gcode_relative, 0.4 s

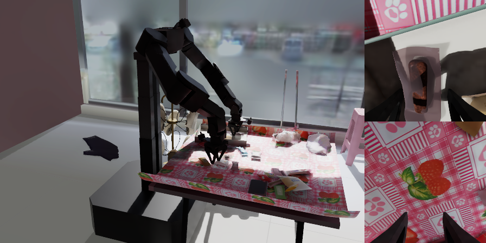R 461 -289 97, -1 1 -100, 44 90 0, 42. L 457 275 19, 1 1 -100, -15 -99 -1, 54. Base. Camera 749 -1611 778, -30 89 -34, 95 32 0

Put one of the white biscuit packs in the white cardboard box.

T1 G91 G1 X0.0 Y0.0 Z0.0 A0.0 B0.0 C0.0 S42.5
T2 G91 G1 X-5.1 Y-9.0 Z9.5 A-0.7 B0.7 C-0.2 S55.4
